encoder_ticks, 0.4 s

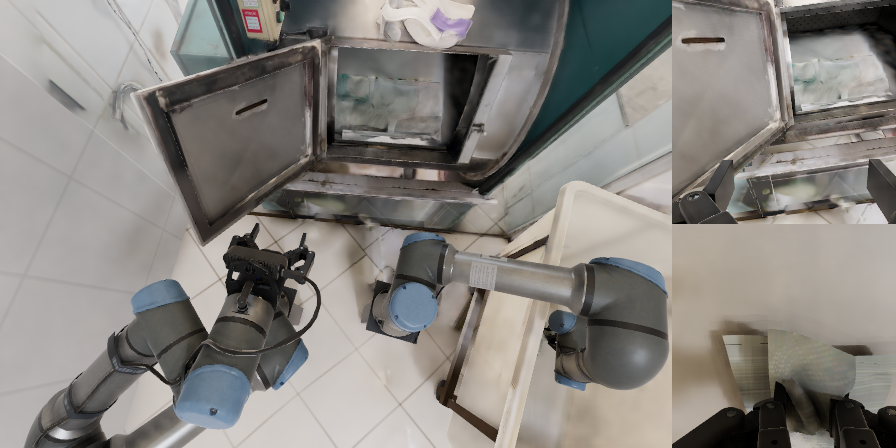R joints -3 -27 92 -155 -90 0, -61 -862 407, 0 0 -100, -95 30 0, 25. L joints -129 -18 -134 -67 128 -23, 126 97 1098, 86 -11 -50, -17 -98 -7, 87. Camera -45 -9 1643, 33 0 -95, 2 -100 1
2014,1746,3091,284,1026,2044,25,581,1847,521,1285,3509,1791,87

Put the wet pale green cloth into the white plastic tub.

2013,1752,3087,282,1026,2051,1,581,1847,521,1285,3509,1791,87
